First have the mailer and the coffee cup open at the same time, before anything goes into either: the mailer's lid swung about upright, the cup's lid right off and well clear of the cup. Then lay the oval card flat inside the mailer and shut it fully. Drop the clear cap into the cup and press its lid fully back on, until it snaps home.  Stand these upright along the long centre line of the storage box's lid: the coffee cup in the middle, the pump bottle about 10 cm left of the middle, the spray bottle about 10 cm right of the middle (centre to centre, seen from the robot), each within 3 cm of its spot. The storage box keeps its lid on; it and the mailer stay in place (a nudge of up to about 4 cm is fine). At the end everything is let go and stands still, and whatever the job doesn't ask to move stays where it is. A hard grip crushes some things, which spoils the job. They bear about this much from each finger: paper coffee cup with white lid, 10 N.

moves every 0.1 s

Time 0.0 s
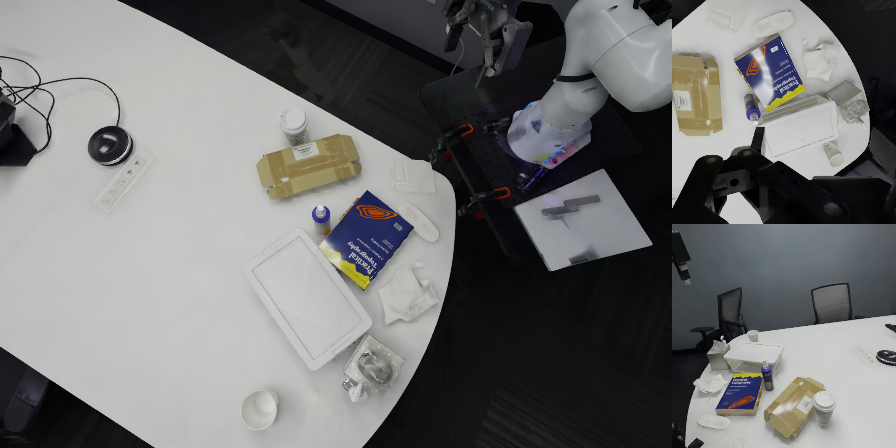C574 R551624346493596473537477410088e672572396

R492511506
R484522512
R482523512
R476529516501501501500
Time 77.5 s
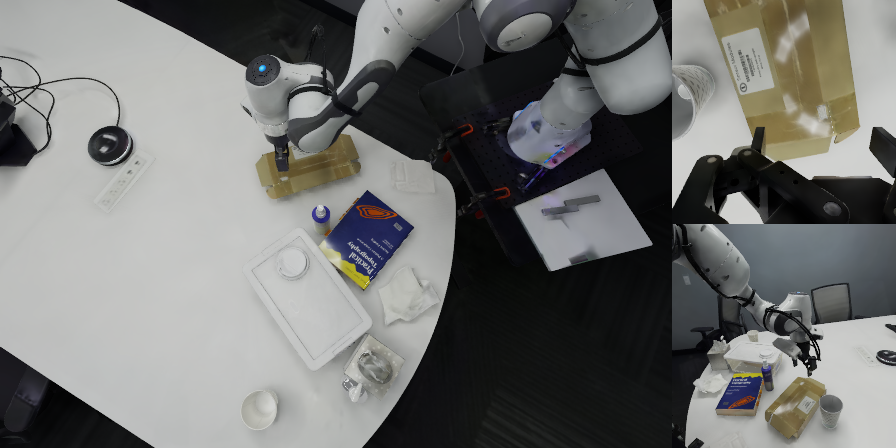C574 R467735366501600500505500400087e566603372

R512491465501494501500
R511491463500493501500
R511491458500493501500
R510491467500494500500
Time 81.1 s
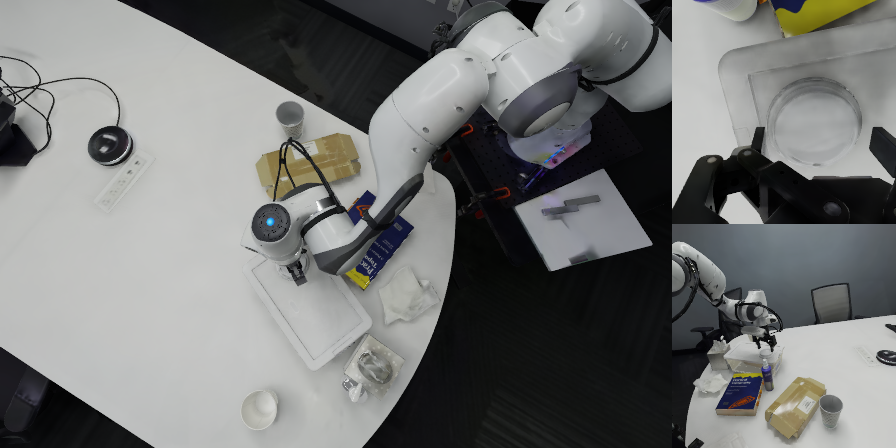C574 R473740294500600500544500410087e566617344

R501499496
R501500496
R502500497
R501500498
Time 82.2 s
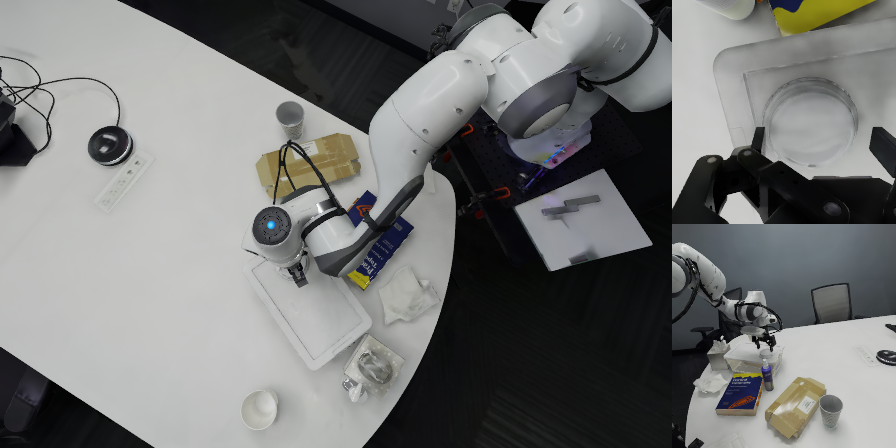C574 R474741293501600500545500411087e566618344

R498512500
R497510500
R497508500
R497507499
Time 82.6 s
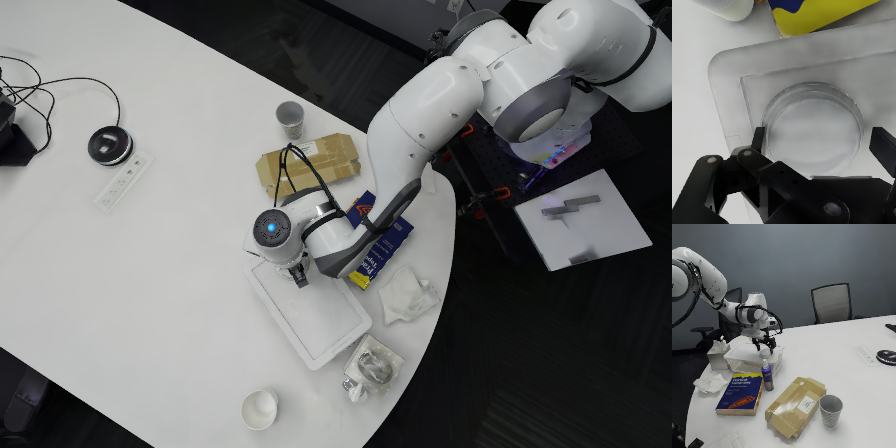C574 R474744293501600500545500411087e565620343

R497506499500499501493
R496506499500499502493
R497505499500499502495
R497503499
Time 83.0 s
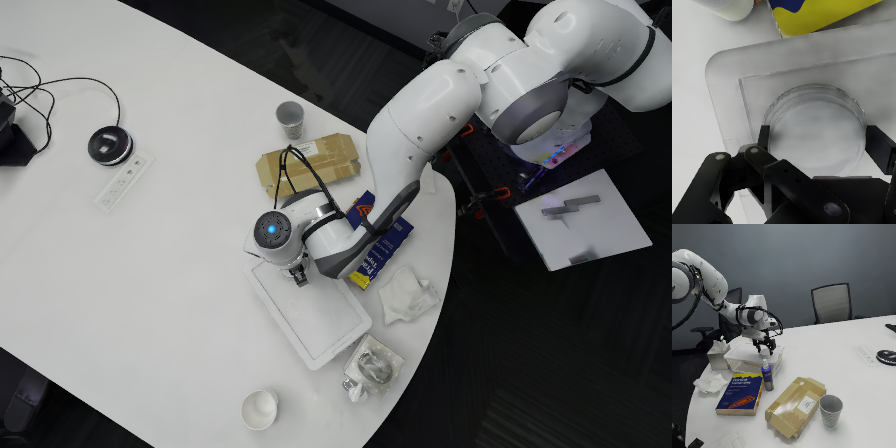C574 R474745293502600501545500411080e565622343

R496502499
R496501500
R496501500
R497501500
R497501500
R498501500
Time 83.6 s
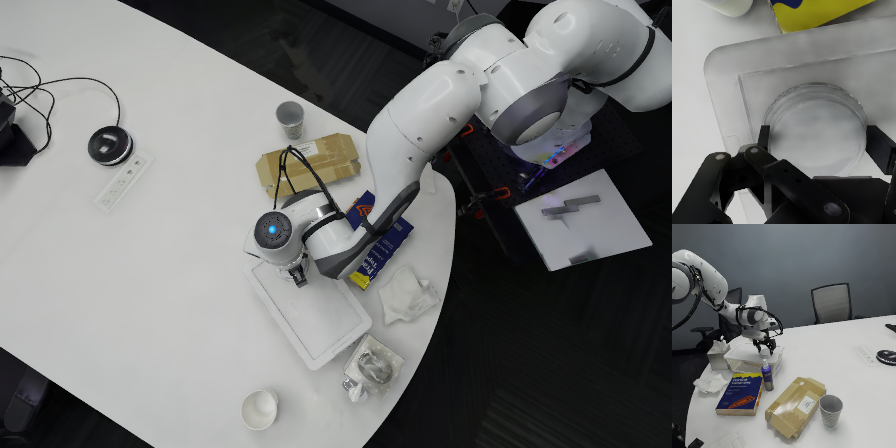C574 R473745292500600500545500411080e565622343

hold
hold
hold
hold
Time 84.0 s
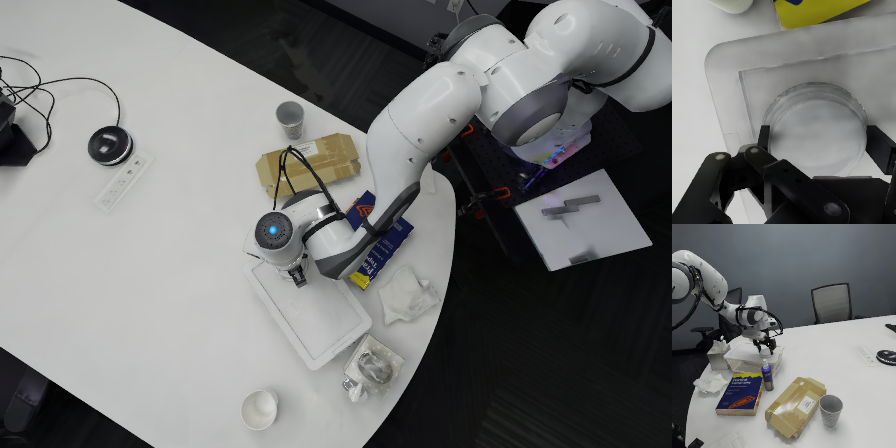C574 R473745292500600501546501411080e565622343

hold
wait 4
R501501501500500499490
R501501501500500499490
R502501501500500499493
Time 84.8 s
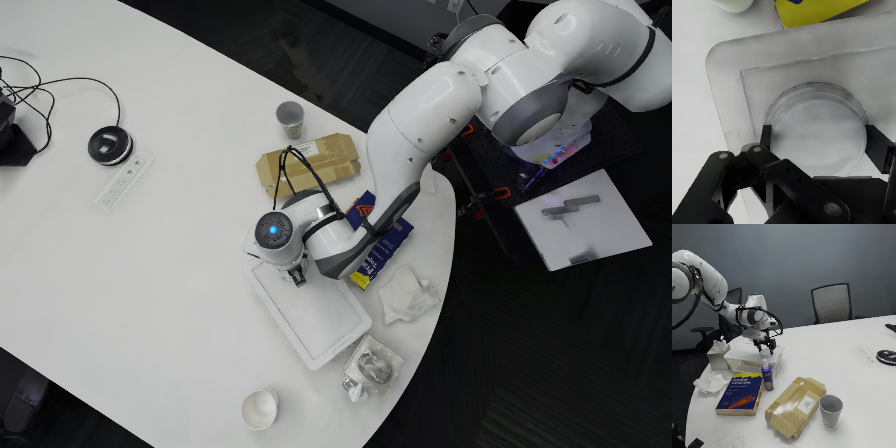C574 R473745292499600501546501411077e565621343

R502502501500501499493
R502486505499502499493
R502471509499503499490
R501459525499506499490
R500448538498509499490
R502450547498511498490
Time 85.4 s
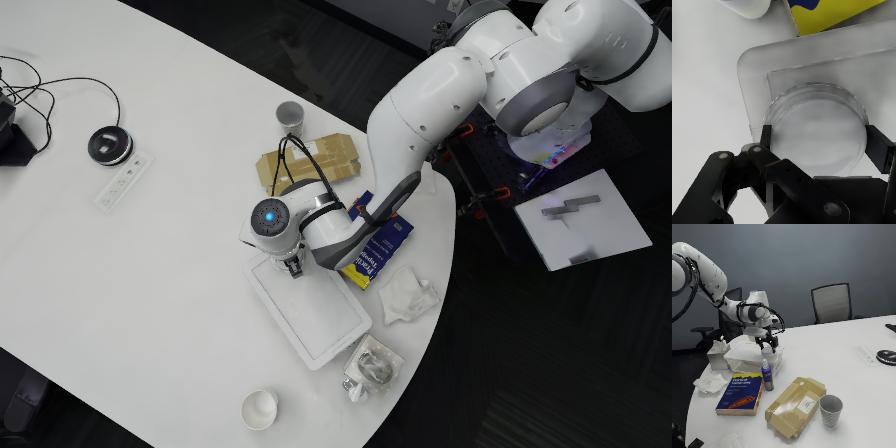C574 R471739299499600501542501409077e566616345

R504457550497511498490
R507465549497510498490
R509475534498507498490
R508480532498505499490
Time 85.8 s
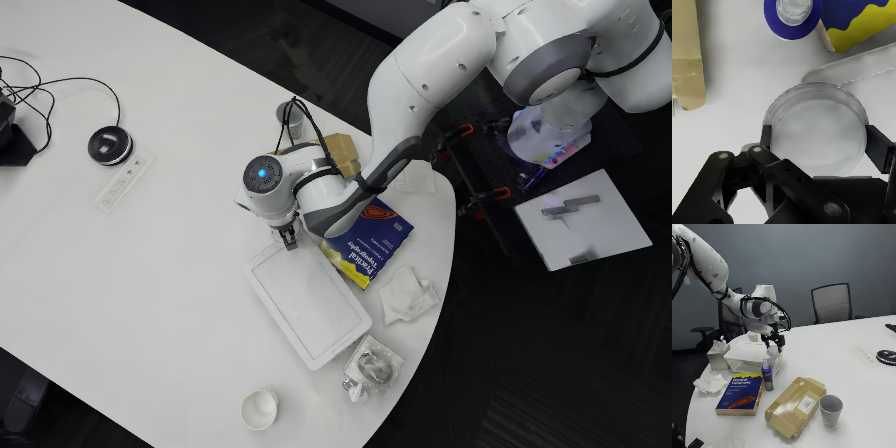C574 R470731314500600501533500406077e567607352

R506483532497504500490
R504484537497504500490
R503484530497503500490
R502485533497505500490
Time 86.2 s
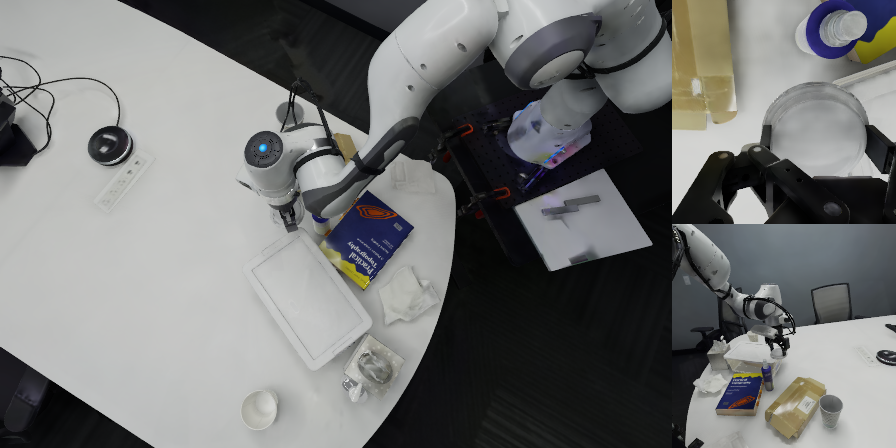C574 R471731326501600500529500404077e568604357

R502485534496507501490
R501486538496508501490
R502486529496506501490
R501487531497506500490
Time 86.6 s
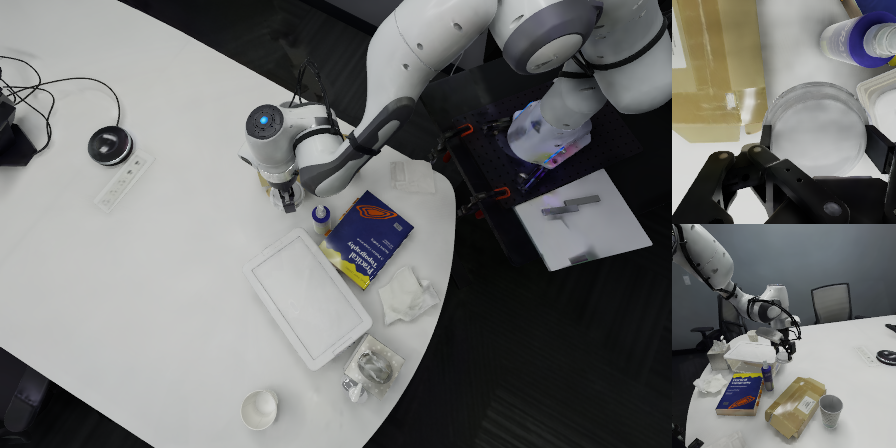C574 R470730338501600499522499402077e568601361

R501488532497506500490
R499489537496507501490
R499489528496506501490
R499489530496506501490
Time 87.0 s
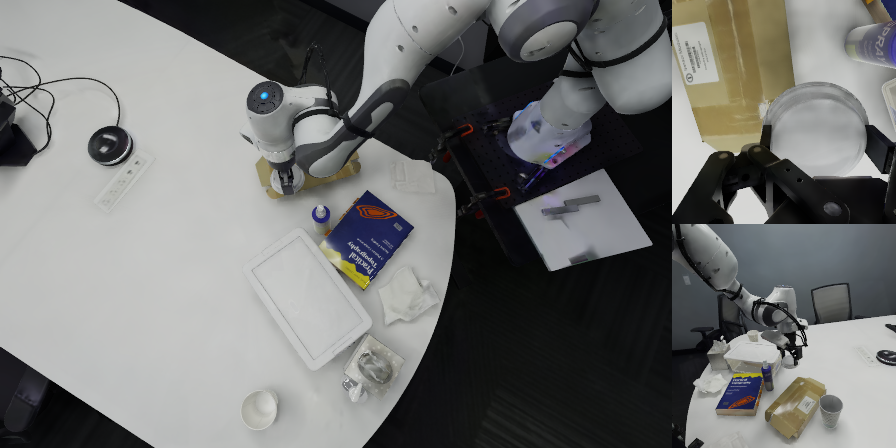C574 R470731350501600498515498401077e568600366

R499490532497506501490
R498490536497506501490
R499490528497505501490
R498490529497505501490
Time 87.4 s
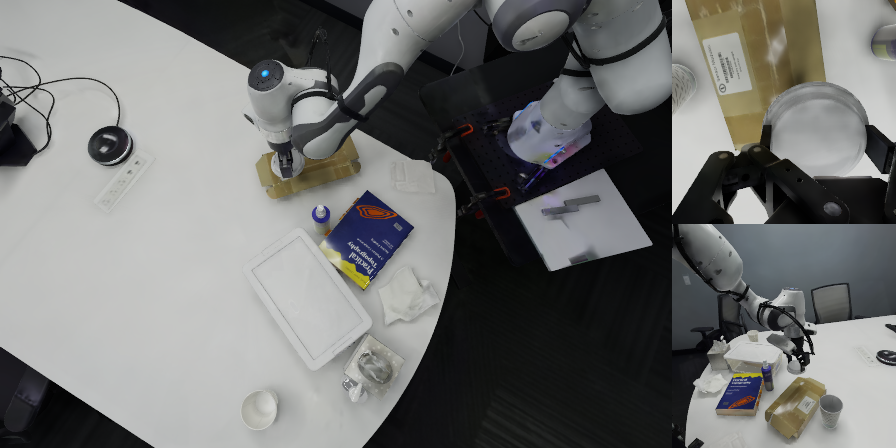C574 R470732361501600497509497400077e568600370

R498490531497506501490
R497491536496506501490
R497490527497505502490
R496491529497505502490
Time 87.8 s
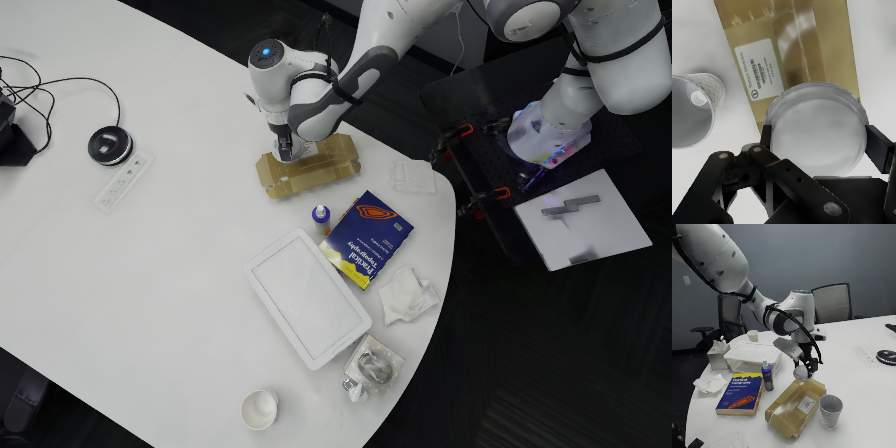C574 R470732373501600497503497400077e567600375

R496492531497506502490
R495494535496507501490
R495493527496505501490
R494496530496507501490
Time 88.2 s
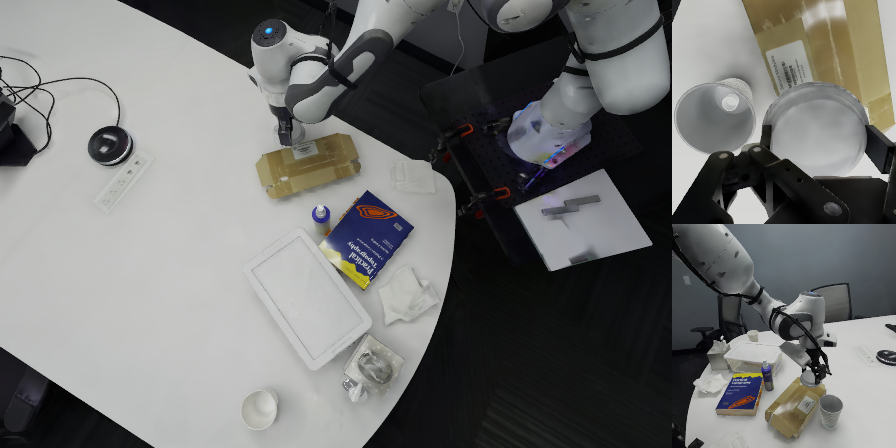C574 R470733385501600495496495400077e567600379

R493498531496509501490
R492501536496511501490
R491500527497508501490
R489504527497506501490
